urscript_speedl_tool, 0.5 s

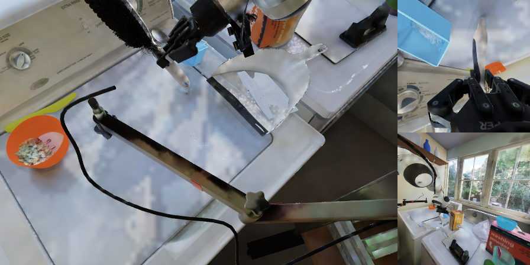R -78 434 411, -74 63 -24, 10 -25 -96, 23. Camera 533, 0 89 46, 100 0 0

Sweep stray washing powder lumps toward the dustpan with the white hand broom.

speedl(in_tool([0.011, -0.007, 0.012, 0.00, 0.01, 0.00]), a=5)
rq_move(255)
